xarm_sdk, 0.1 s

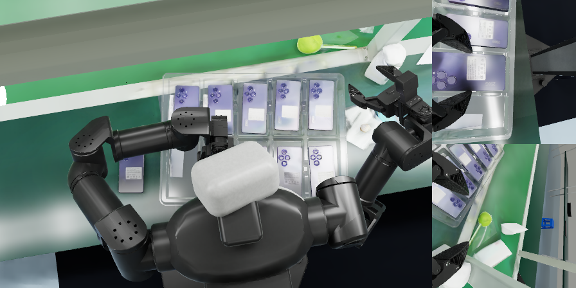R 379 -434 222, 75 33 -58, 39 -92 -2, 92. L 203 3 63, -26 4 -97, 16 99 0, 78. Camera 11 47 1700, 16 -3 -99, -17 -99 0
right.set_servo_cartesian([379.2, -433.8, 222.2, -178.3, -54.9, 21.8])
right.set_gripper_position(850)
left.set_servo_cartesian([203.2, 3.3, 63.4, -179.8, -15.0, 170.7])
left.set_gripper_position(721)

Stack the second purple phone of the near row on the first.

left.set_servo_cartesian([204.1, 3.4, 67.5, -179.8, -14.9, 170.6])
left.set_gripper_position(591)
